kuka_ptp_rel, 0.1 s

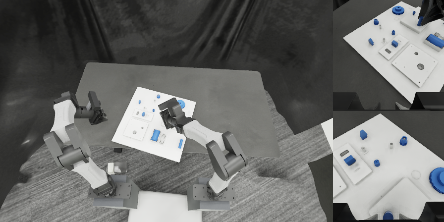R joints 33 99 55 -2 -1 0, 352 -26 44, 59 38 -71, 55 -84 0, 37. L joints 28 103 78 -65 50 90, 338 310 103, 35 -68 -64, -89 -46 0, 26. Camera -92 -14 961, 49 0 -87, 2 -100 1

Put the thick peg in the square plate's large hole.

R: PTP_REL {A1 -0.06, A2 0.06, A3 0.03, A4 -0.02, A5 -0.06, A6 -0.05}
R: GRIP(37.3)
L: PTP_REL {A1 0.21, A2 0.67, A3 0.95, A4 -1.46, A5 -0.27, A6 1.34}
L: GRIP(25.2)
